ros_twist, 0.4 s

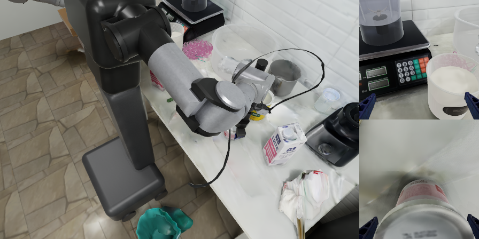R 262 -403 49, 3 -1 -100, -50 -87 0, 103. L 243 315 215, 94 -25 -25, -26 -97 1, 103. Camera -211 -710 858, 31 47 -82, 83 -55 0

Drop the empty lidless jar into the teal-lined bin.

right_twist: {linear: {x: -0.001, y: 0.000, z: 0.056}, angular: {x: 0.00, y: 0.00, z: 0.00}}
right_gripper: {position: 0.103}
left_twist: {linear: {x: 0.000, y: 0.000, z: 0.000}, angular: {x: 0.00, y: 0.00, z: 0.00}}
left_gripper: {position: 0.103}
